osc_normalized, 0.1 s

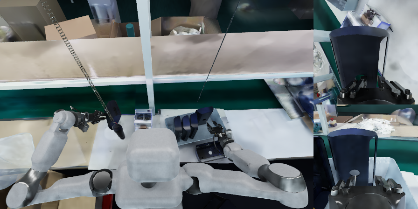R 396 -429 114, 86 16 -49, 18 -98 0, 42. L 417 289 227, 44 -46 -77, -54 55 -64, 24. Camera -91 -48 1183, 52 0 -85, -4 -100 -2

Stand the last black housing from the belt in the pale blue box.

[-0.038, 0.025, 0.090, 0.000, -0.031, 0.075, 0.17, 0.015, -0.121, 0.082, -0.112, -0.039, -0.003, 1.00]
